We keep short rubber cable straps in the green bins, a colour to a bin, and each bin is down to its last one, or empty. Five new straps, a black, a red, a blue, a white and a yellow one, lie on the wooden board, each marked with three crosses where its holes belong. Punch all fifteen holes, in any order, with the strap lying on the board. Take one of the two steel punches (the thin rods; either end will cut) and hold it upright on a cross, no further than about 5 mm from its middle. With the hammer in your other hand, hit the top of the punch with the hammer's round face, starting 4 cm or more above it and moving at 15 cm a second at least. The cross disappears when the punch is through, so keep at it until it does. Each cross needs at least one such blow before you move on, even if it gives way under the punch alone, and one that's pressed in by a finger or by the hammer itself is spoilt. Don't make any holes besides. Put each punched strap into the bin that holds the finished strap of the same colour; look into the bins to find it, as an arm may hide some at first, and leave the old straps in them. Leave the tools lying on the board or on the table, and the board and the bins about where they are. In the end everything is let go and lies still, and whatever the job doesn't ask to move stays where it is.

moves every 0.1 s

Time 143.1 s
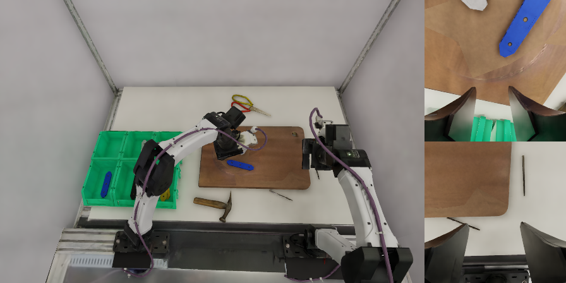C558 R583700350502583556600500496070 L505723371523596513516509402043

L527501488498524502500
L524500488497522502500
L521500488497520502500
L523499490497520501500
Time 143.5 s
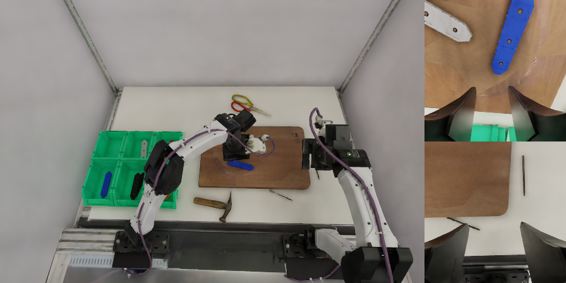C558 R583700350502583556600500496070 L512724370523597509497510401043

L518500488497516501500
L514500487496515501500
L512498489497513501500
L514497491497512501500
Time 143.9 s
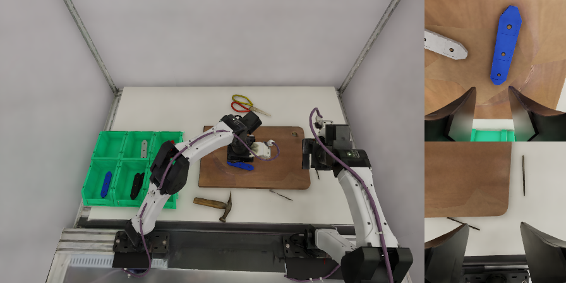C558 R583700350502583556600500496070 L516726369523597506486509401043

L514498490497512501500
L513499488497512501500
L511499488496511501500
L510498488496511501500
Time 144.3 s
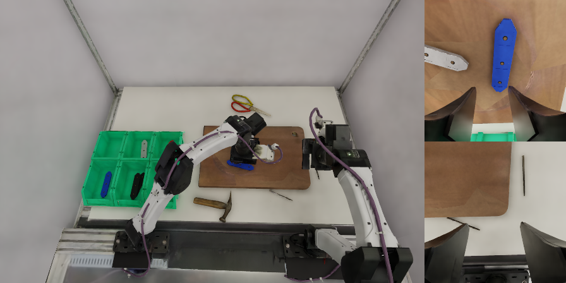C558 R583700350502583556600500496070 L519726368522597505479509403043

L509497490497509500500
L506497490497507500500
L504496490496505500500
L503496491496505500500
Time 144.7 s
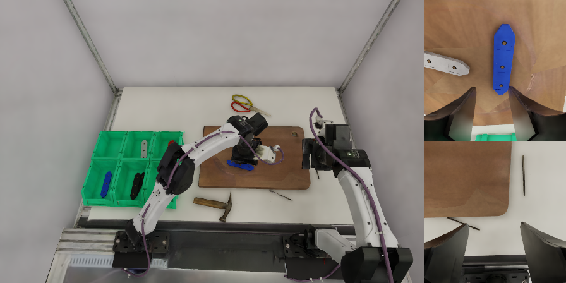C558 R583700350502583556600500496070 L521727368522597504475509404043

L503496491496504500500
L503497491497504500500
L502497492497503500500
L502499493498502500500
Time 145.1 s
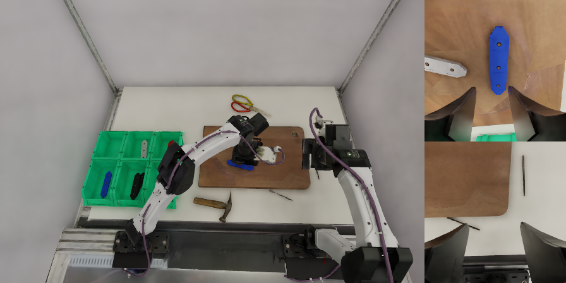C558 R583700350502583556600500496070 L521726367522598501472508404043

L501499497
hold
hold
hold
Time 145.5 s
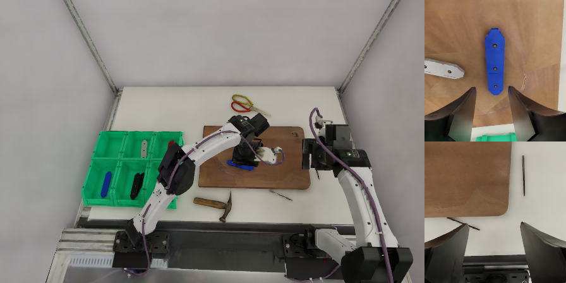C558 R583700350502583556600500496070 L522726365522598500471506404043

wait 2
L499511500499500502500
L497523499497500504500
L496529499496500505500
L496530498496500505500
L496522499498500503500
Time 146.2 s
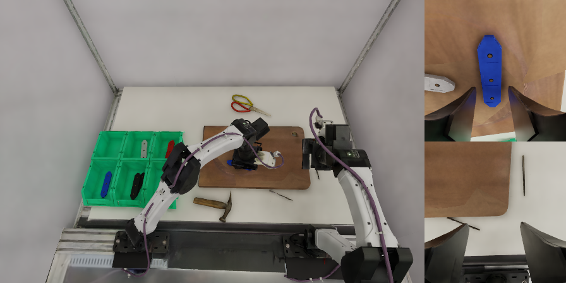C558 R583700350502583556600500496070 L521733365517598496471501404043

L497515499499499502500
L498510500
L498509500
L497509499499499501460
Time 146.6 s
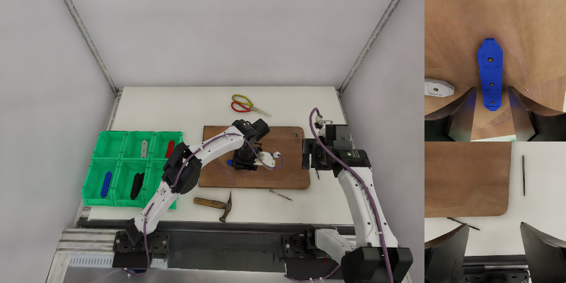C558 R583700350502583556600500496070 L521735365517598495471500404037

L497508499499499501460
L497507499499499501470
L497507499499499501477
L497507499499499501476
L497506499499499501476
L498497500501500499490
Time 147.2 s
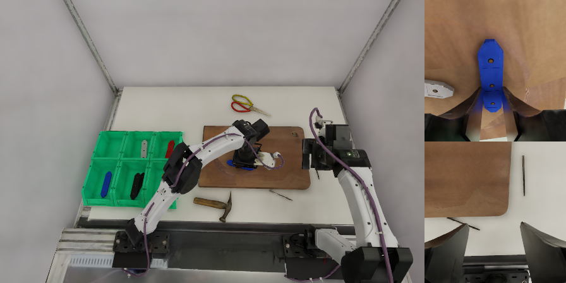C558 R583700350502583556600500496070 L521735365517598495471500404025

L500488501502500497490
L501476502504500495490
L502464503505499493490
L503453503507499491490
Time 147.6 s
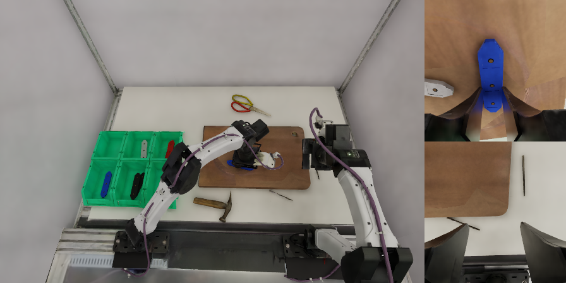C558 R583700350502583556600500496070 L521735365518598496471501404025

L504441504509500489490
L494435504508495490490
L484434502506491492490
L470447499504486495490
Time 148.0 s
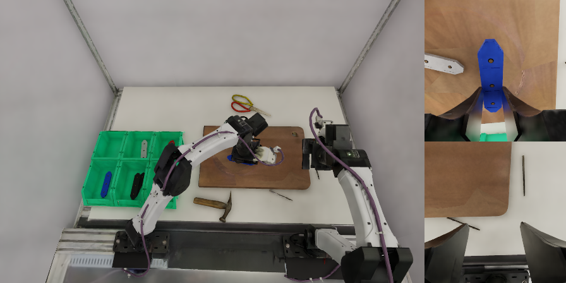C558 R583700350502583556600500496070 L521724365524597501472508404025

L458459495501482497490
L450469495500480499490
L451471498502479498490
L456470501504478497490
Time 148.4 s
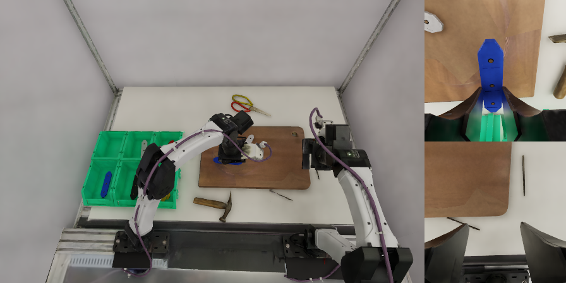C558 R583700350502583556600500496070 L505718361522598501489504401025

L457471501505478496490
L458470502505478496490
L457472503505478497490
L457473502505479497490
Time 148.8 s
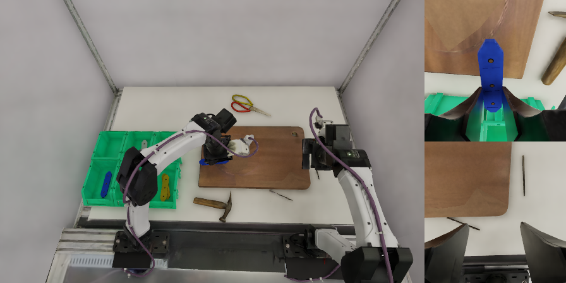C558 R583700350502583556600500496070 L492713359522597505508503400025

L456476501504479498490
L454478500504479498490
L454479500504479498490
L453482498504479499490
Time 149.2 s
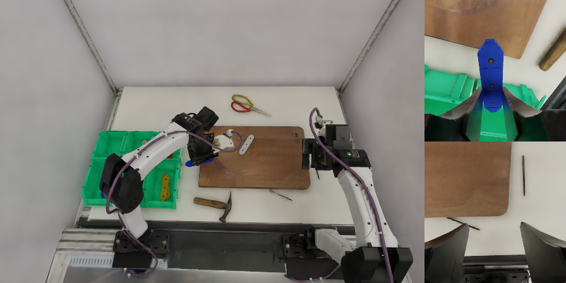C558 R583700350502583556600500496070 L479711358521597508526503403025

L453484498503479499490
L454486497503479500490
L453487497503479500490
L452488496503480501490
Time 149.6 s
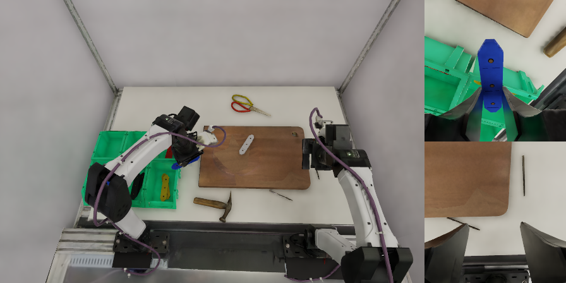C558 R583700350502583556600500496070 L466710356520597512544502410025

L451489495502480501490
L451489494502480501490
L451490492501480501490
L451491490501480501490
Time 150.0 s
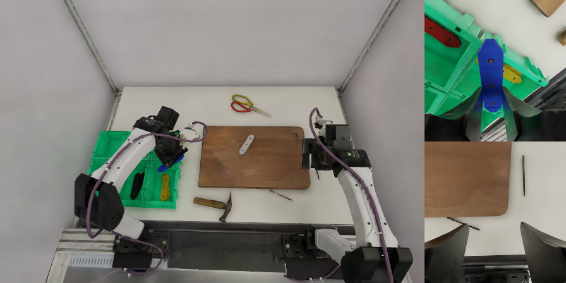C558 R583700350502583556600500496070 L452709355517597515560502420025

L451491490500481501490
L452491490500481501490
L452492489499482502490
L453493488499482502490
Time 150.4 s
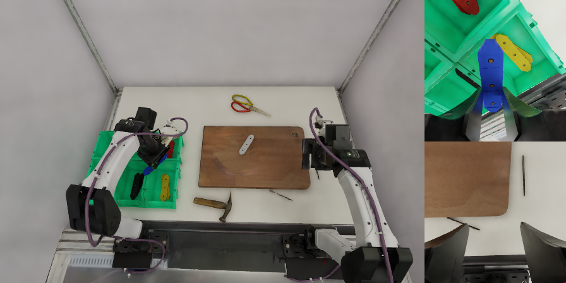C558 R583700350502583556600500496070 L437709354514598517575501434025

L454493487499483501490
L454492487499484501490
L454492487500485501490
L456493487499485501490
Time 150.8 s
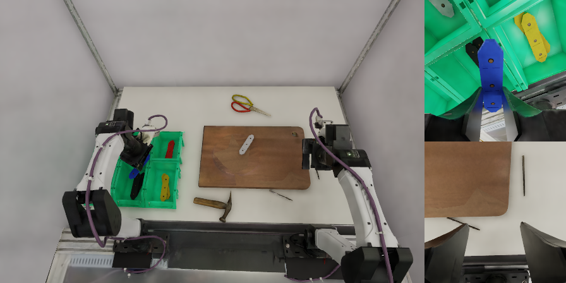C558 R583700350502583556600500496070 L423708352509598518587501451025

L456493487499486501490
L457493487499486501490
L457493488499486501490
L457492490499486501490
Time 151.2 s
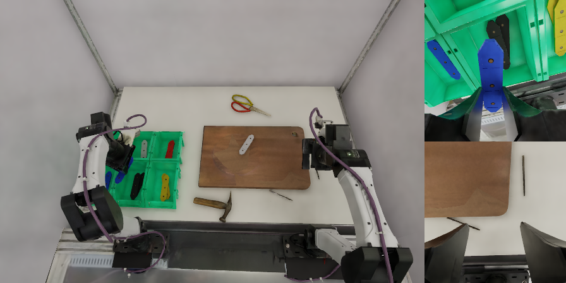C558 R583700350502583556600500496070 L409709348506598518595500468025

L457492492499486501490
L456491494500486501490
L456489496501486501490
L469488498501491501490
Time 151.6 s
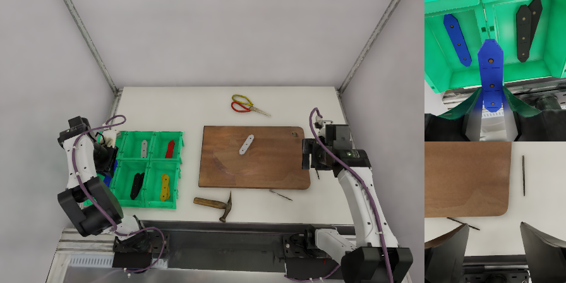C558 R583700350502583556600500496070 L396710345504599516599499485025

L472489499501492501490
L475490499501493501490
L474491498501492502490
L477491498501494502490
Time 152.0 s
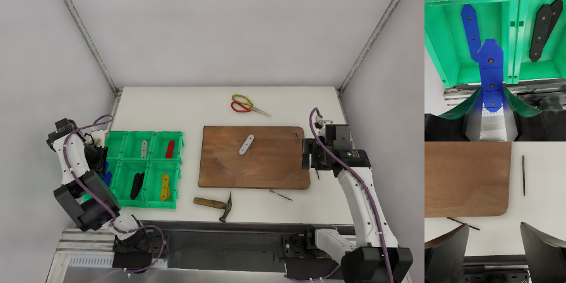C558 R583700350502583556600500496070 L389710345503599515600498493025

L484495499501497502490
L487496501502499503490
L488498502502500503490
L488500502502500503490
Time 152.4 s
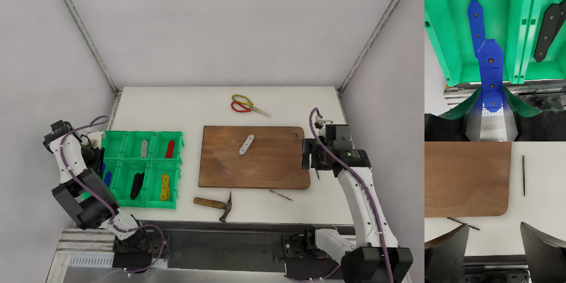C558 R583700350502583556600500496070 L387711344503599515600498496025

L489502502502500503490
L489504501
L490505500
L491504499
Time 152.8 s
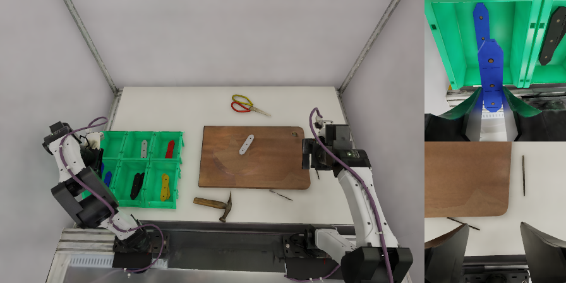C558 R583700350502583556600500496070 L384713344502599516600499497025

L493502500
L495499500
L496498500
L496498499
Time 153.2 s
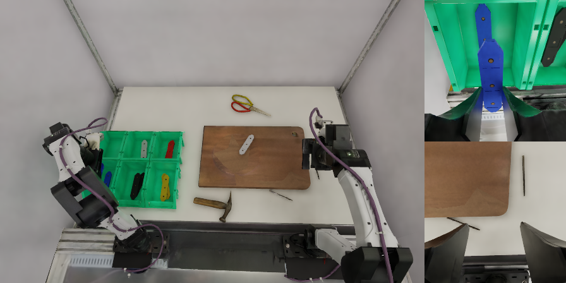C558 R583700350502583556600500496070 L384714344501599516600499497025

L496498499
L497497499
L497497499
L498498500
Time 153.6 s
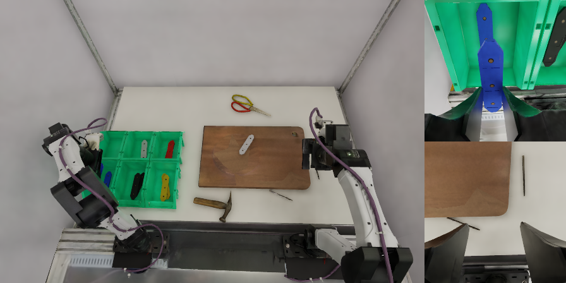C558 R583700350502583556600500496070 L383714344501599516600499496025

L499498500
L499498500
L499498500
L499498500
L499498500
L499498500
L499498500
L499498500
L499498500
L500512501
L500525502
L500538502
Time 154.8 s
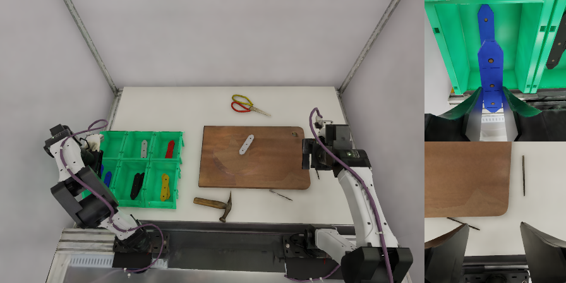C558 R583700350502583556600500496070 L383716344500599516600500496025

L500545502
L498543505
L498543507
L498536507
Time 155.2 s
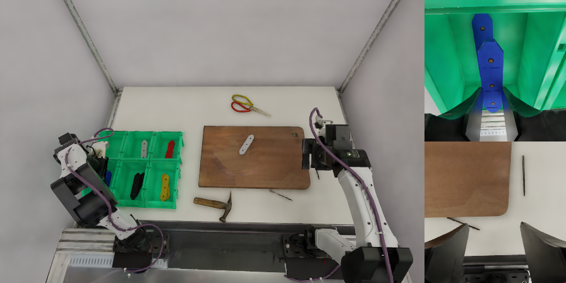C558 R583700350502583556600500496070 L383728344500599516600500496025

L498530506
L499519505
L500513504
L502510502499500498514
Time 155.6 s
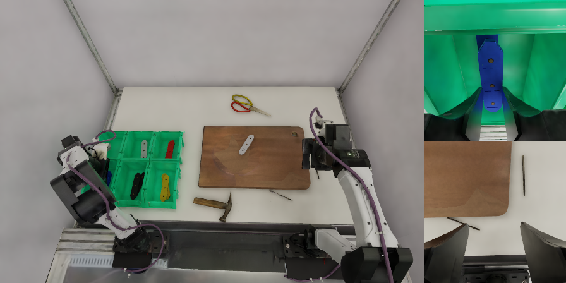C558 R583700350502583556600500496070 L382732345499598518600502496025

L503509499498500498512
L504509498498500497511
L505509499498500497500
L504508498498500497500
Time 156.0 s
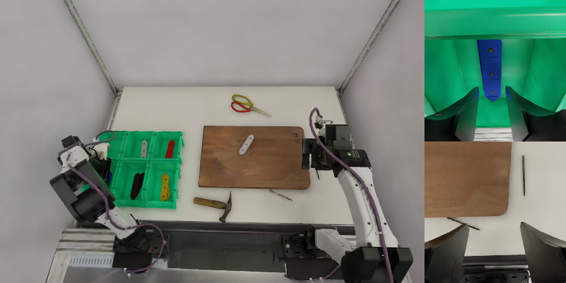C558 R583700350502583556600500496070 L382733345499598517600501496036

L504506498
L503503499
L503486500
L502470500
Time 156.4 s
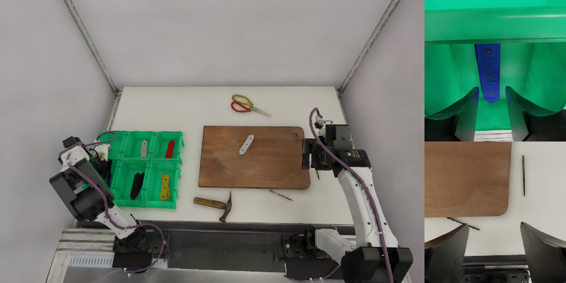C558 R583700350502583556600500496070 L383734344501599515600500496036

L504449501
L505430504
L517432508504501501500
L533443506504502499500
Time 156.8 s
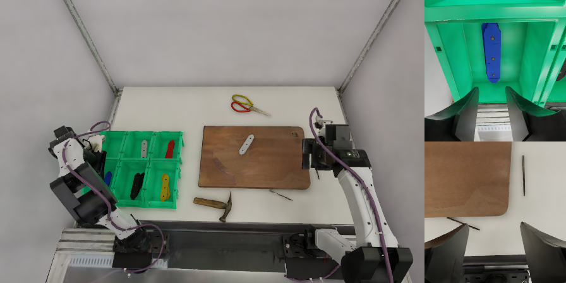C558 R583700350502583556600500496070 L382721347499598518600501496036

L547465504502503497507
L550478505501502496507
L548485509503502497506
L547489509504501497500
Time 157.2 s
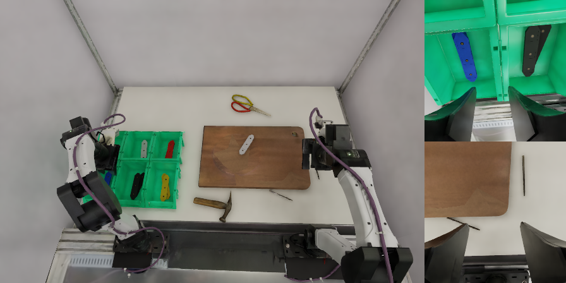C558 R583700350502583556600500496070 L397714351502598520599500488043

L547492508504500497500
L546494509504500497500
L545494512505500497500
L544494514506500498500
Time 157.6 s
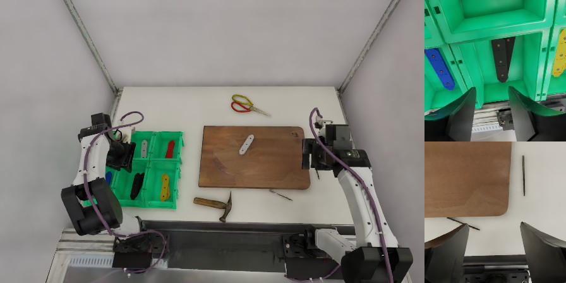C558 R583700350502583556600500496070 L411714353506598520599498483043

L543494514507500498500
L542493515507500499500
L541493515507499499500
L541493516507499499500
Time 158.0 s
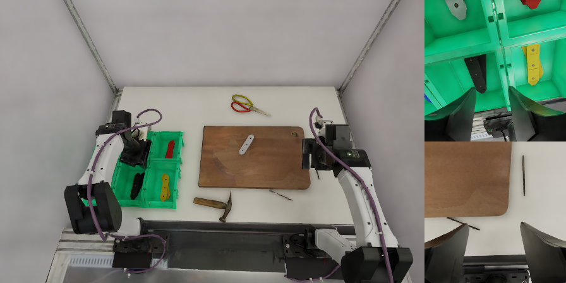C558 R583700350502583556600500496070 L424714356509597523598496479043

L540493517507499499500
L540493517507499499500
L539494518507499499500
L540494520507499500500
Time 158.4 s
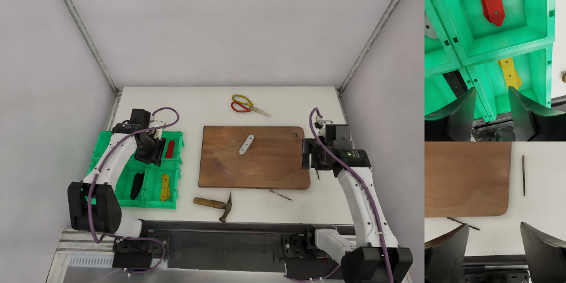C558 R583700350502583556600500496070 L438714359512596526596495474043

L540494523507499500500
L541492525508499499500
L542488528510499498500
L542486529511499498500
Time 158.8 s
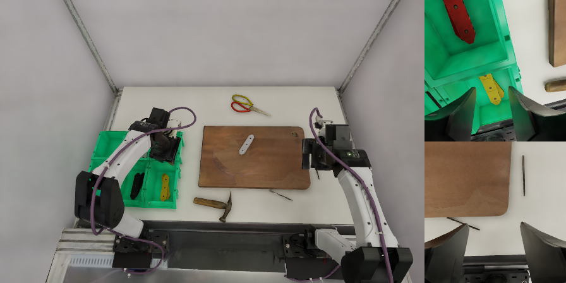C558 R583700350502583556600500496070 L451716362514596526595495470043

L543486529511500498500
L544487529510500498500
L544489528510500498500
L544489528510500497500
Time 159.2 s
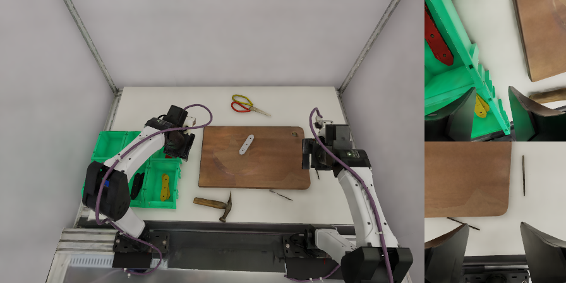C558 R583700350502583556600500496070 L463716366516595529594495466043

L545490527510500497500
L545490528511500497500
L547491528511500497500
L547492528511500497500
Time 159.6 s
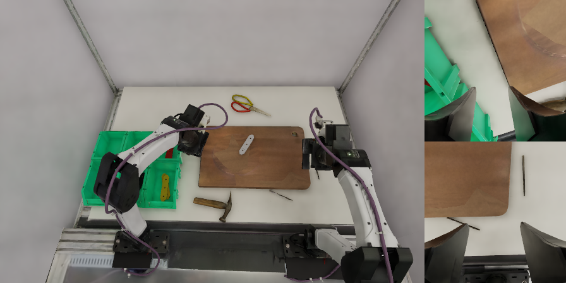C558 R583700350502583556600500496070 L475717370518593531592495462043

L547493528510500496500
L547493528510501496500
L547493528510501496500
L548492527511501496500
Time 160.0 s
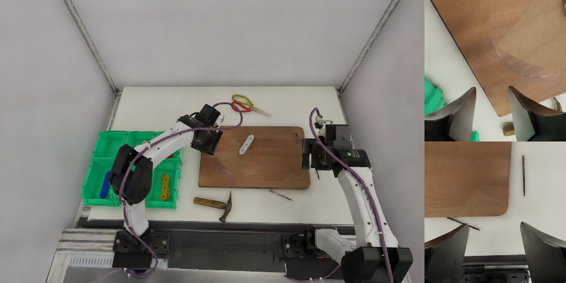C558 R583700350502583556600500496070 L490721375520592534590496457043

L549492527511501496500
L549492526511501495500
L549492527510501495500
L548492526510501495500
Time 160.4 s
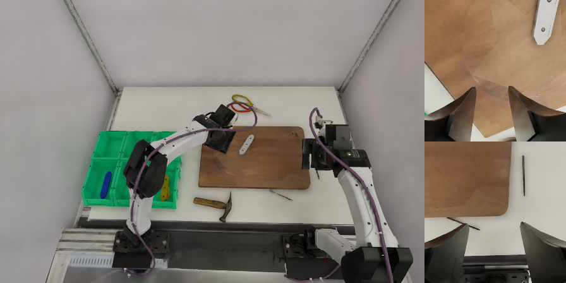C558 R583700350502583556600500496070 L503723379523590536588496453043

L549492526510501495500
L549492525510502496500
L547491523510501496500
L542490522509501496500
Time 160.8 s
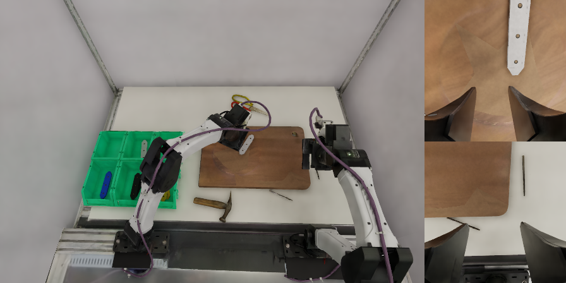C558 R583700350502583556600500496070 L516726384527588539586497449043

L534490518508500496500
L524488515507499497500
L519488514506499497500
L519487513506499497500
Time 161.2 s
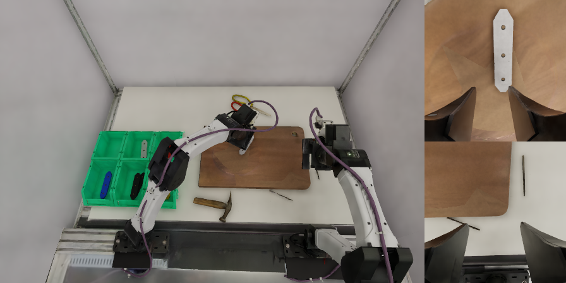C558 R583700350502583556600500496070 L522727386529587541585497448043

L519487512506499497500
L517489510505499498500
L516489508505499498500
L515489508505499499500
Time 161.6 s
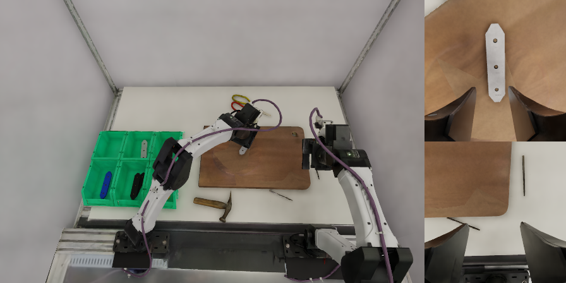C558 R583700350502583556600500496070 L526727388530586542584496447043

L514489508505499499500
L513489508505499499500
L510489507504499499500
L507488505504498499500
